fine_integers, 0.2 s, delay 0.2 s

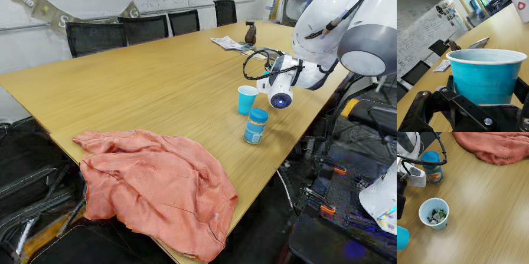R 531 -357 194, 37 -93 -3, -76 -28 -58, 83. Camera 260 678 570, 44 -66 -61, -80 -59 6
53081,-35654,19402,12411,-15879,18674,8329

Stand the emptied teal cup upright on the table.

50605,-39339,16805,15134,-12492,16360,8329
